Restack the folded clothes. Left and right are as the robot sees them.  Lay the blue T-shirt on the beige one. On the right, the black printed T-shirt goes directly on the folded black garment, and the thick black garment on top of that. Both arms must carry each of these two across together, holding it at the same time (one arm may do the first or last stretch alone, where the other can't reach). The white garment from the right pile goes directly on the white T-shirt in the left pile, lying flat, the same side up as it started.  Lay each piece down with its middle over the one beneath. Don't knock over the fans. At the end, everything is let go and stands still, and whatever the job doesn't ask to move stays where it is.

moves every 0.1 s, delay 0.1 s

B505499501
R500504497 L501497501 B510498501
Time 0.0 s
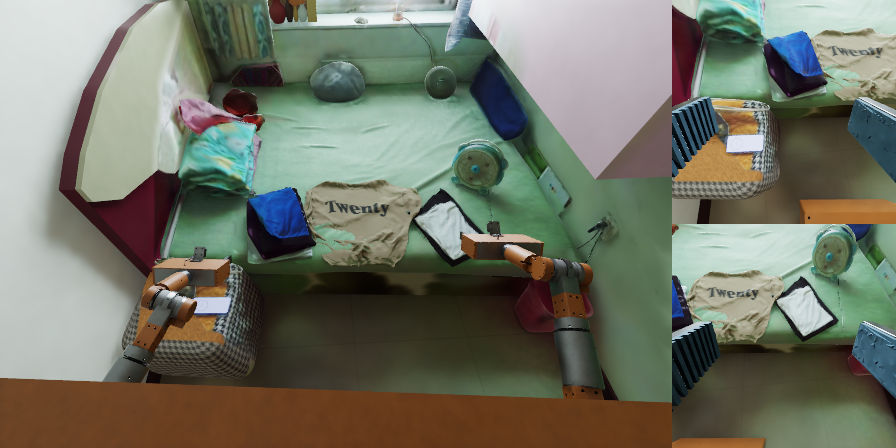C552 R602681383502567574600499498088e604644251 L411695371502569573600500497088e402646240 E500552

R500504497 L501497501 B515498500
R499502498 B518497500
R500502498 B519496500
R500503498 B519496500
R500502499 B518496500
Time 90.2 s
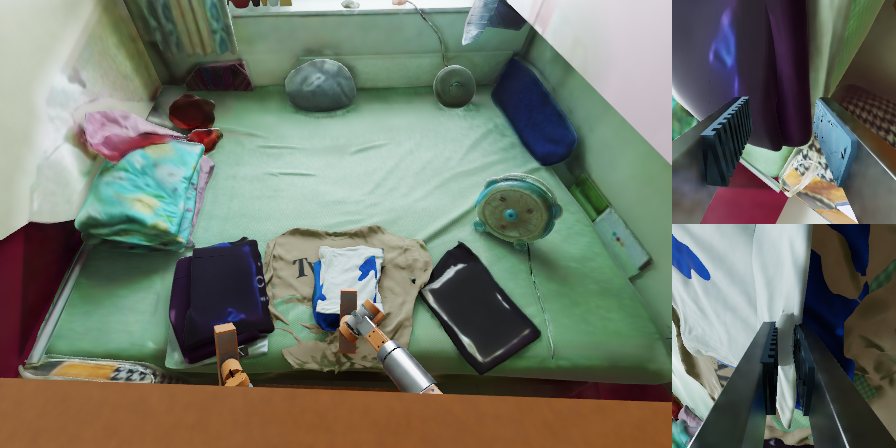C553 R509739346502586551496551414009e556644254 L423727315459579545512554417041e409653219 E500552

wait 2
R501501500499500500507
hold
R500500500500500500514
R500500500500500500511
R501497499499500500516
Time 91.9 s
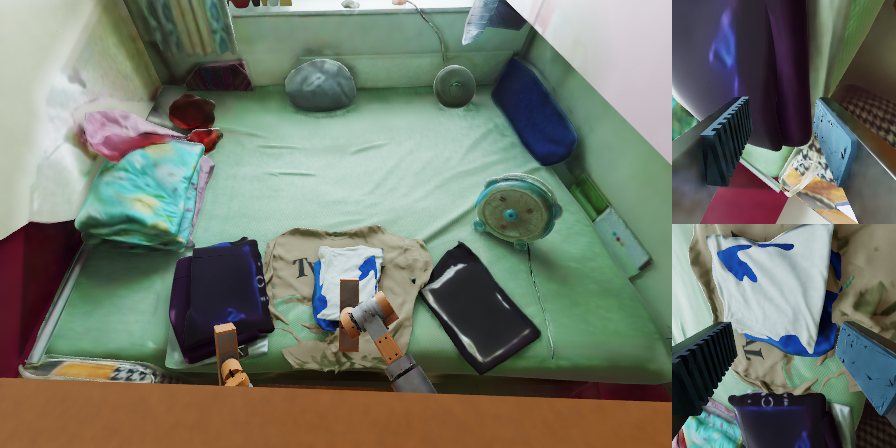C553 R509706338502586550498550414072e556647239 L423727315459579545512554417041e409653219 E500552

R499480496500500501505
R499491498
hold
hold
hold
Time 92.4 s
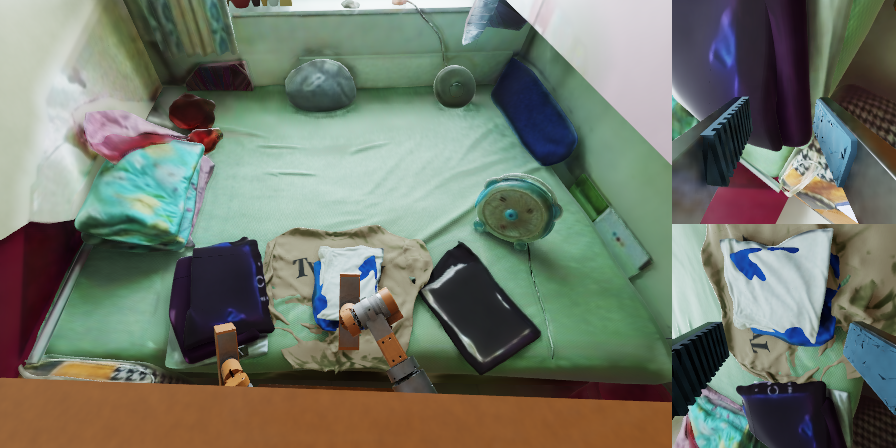C553 R509700337502586550498550414076e555647238 L423727316459579546512554417041e409653220 E500552

L500501501
L499501503
L499501503
L499501503
L498501503
L498501503
L498502503
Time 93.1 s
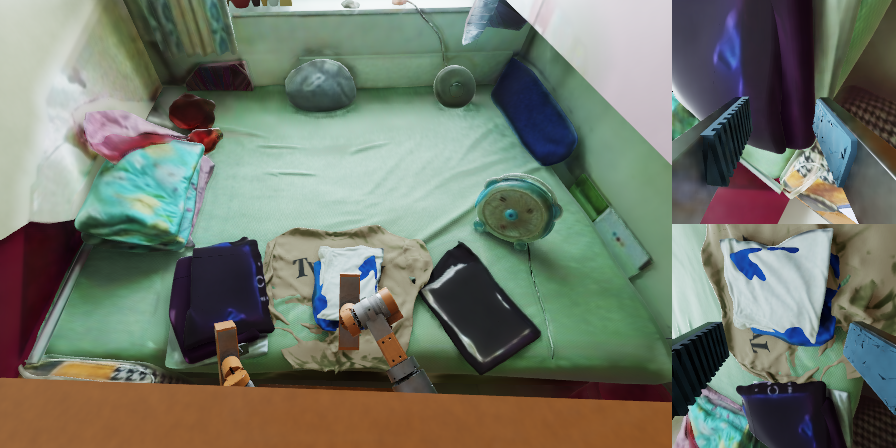C553 R509700337502586550498550414076e555647238 L423727317459579546513555417041e409653221 E500552

L498502503
L499501502
L499501502
L499501503
L499501503
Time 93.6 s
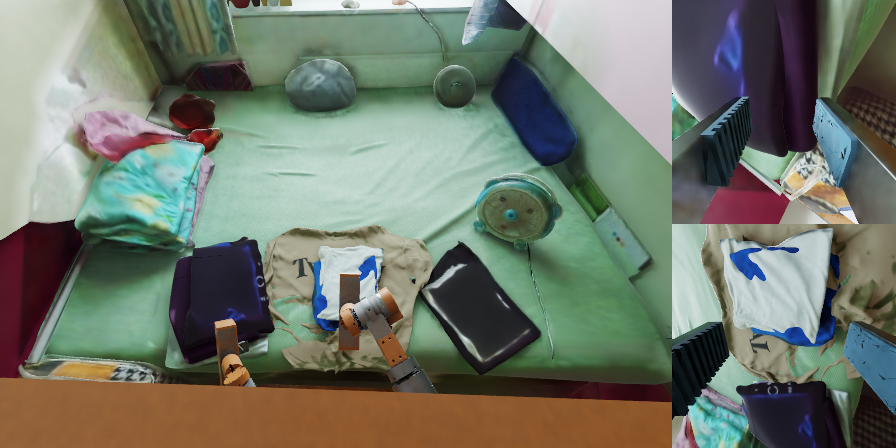C553 R509700337502586550498550414076e555647238 L423728318459579546513554417041e409653222 E500552

L498501503
L498502503
L499501502
L499501502
L498502503
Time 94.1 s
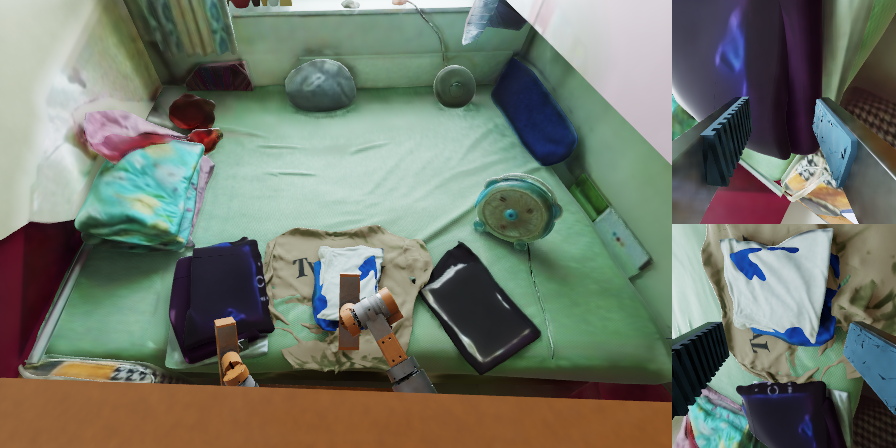C553 R509700337502586550498550414076e555647238 L422728320460579546513555417041e409653223 E500552

L498502503
L499502502
L499502502
L499501502
L498502502
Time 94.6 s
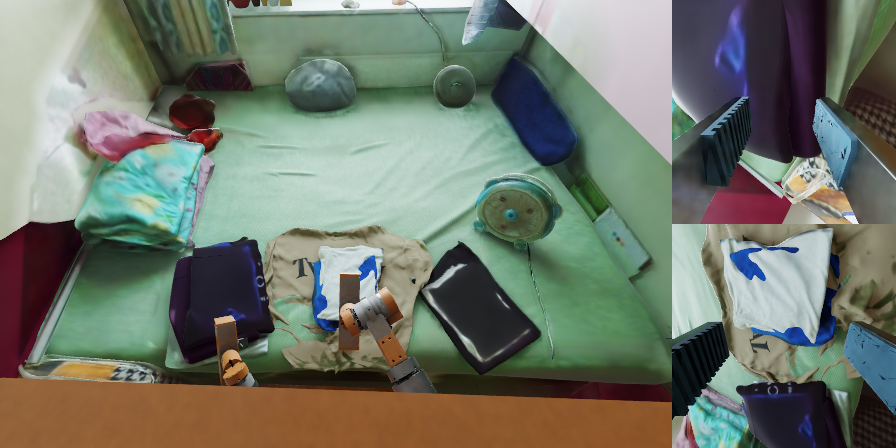C553 R509700337502586550498550414076e555647238 L422729321460579546513554417041e408653224 E500552

L498503501
L498503501
L499503502
L498503502
L499502501
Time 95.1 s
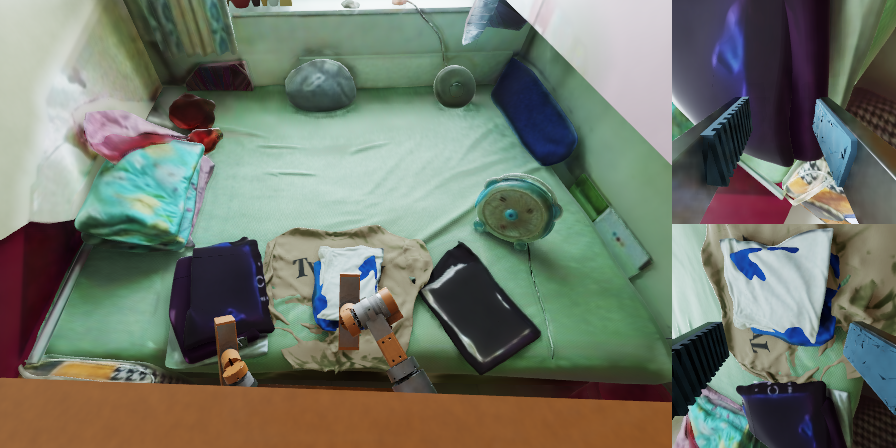C553 R509700337502586550498550414076e555647238 L421730322460579546512554417041e408653225 E500552

L499502501
L499503502
L498503502
L498503502
L498503501
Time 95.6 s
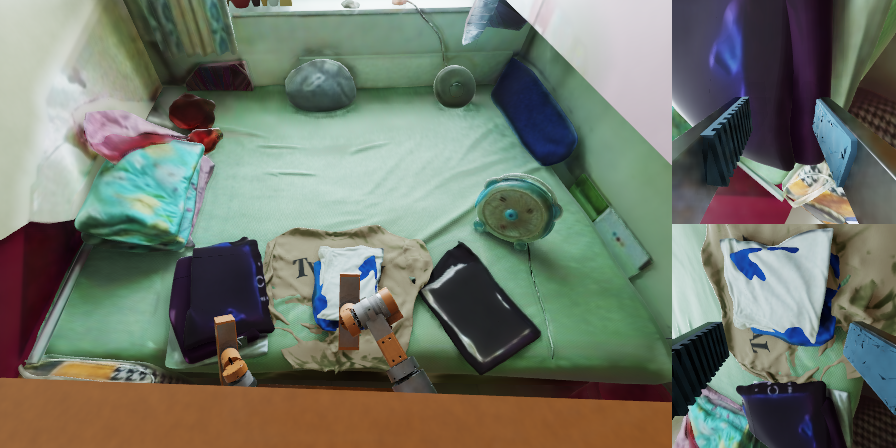C553 R509700337502586550498550414076e555647238 L420732323460579546512554417041e408653226 E500552

L499502501
L499502501
L498503501
L498503502
L498503502
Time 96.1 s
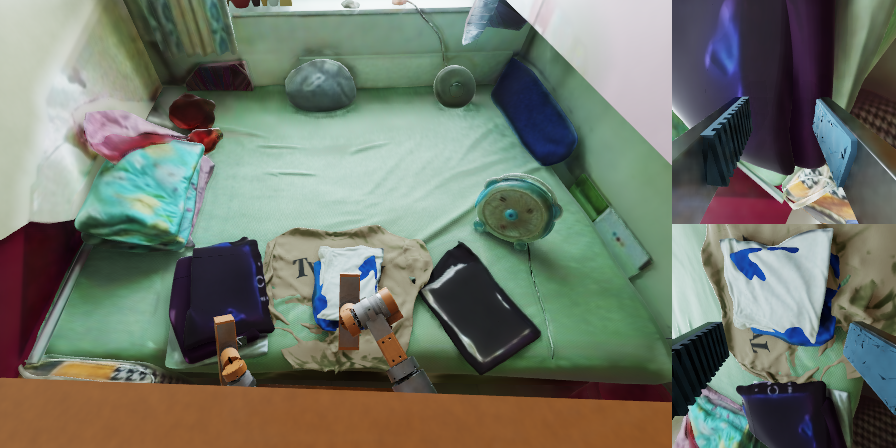C553 R509700337502586550498550414076e555647238 L420733323460579546512554417041e408654227 E500552

L498503502
L499502501
L499502501
L499503502
L498503502
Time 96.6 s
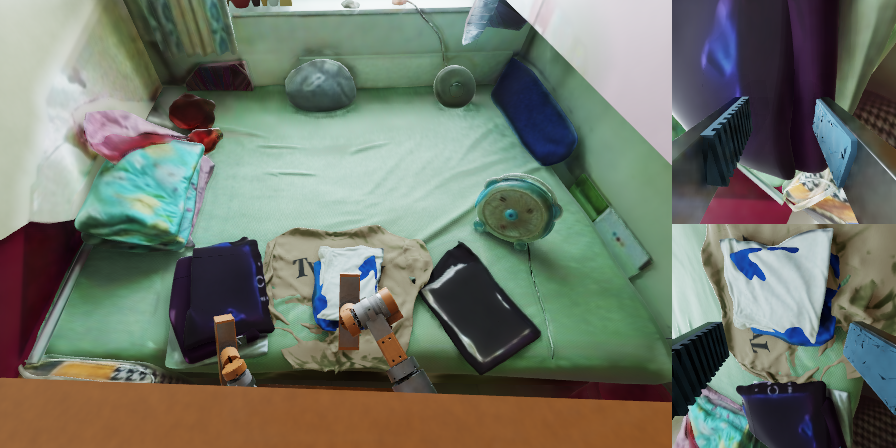C553 R509700337502586550498550414076e555647238 L419734324460579546512554417041e407654227 E500552

L498503502
L498503501
L499502501
L499502501
L498503501
